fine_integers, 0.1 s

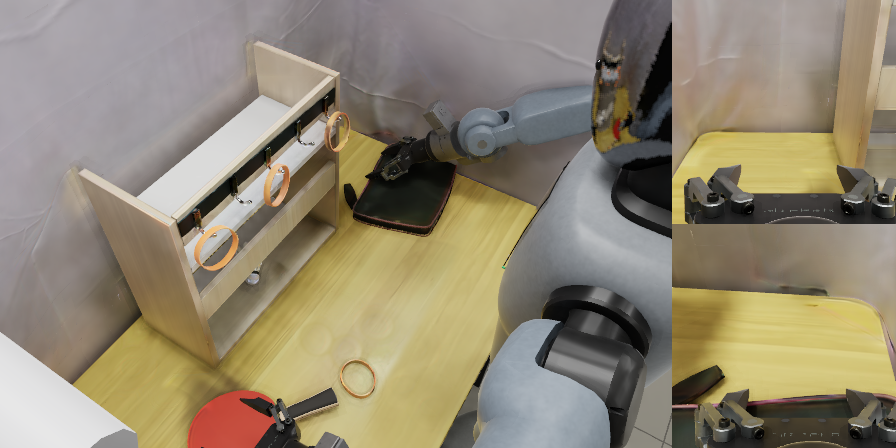R 531 -370 21, 76 8 -64, 10 -99 1, 86. L 373 338 152, 94 0 -35, 0 -100 0, 85. Camera 41 550 1006, 36 -55 -75, -84 -55 0
53120,-37025,2106,-28086,-1494,-13097,8559,37288,33798,15204,-25813,-10,-17897,8473

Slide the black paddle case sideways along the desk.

49200,-36536,1045,-28348,-970,-12808,8554,37302,33800,15216,-25794,6,-17926,8555
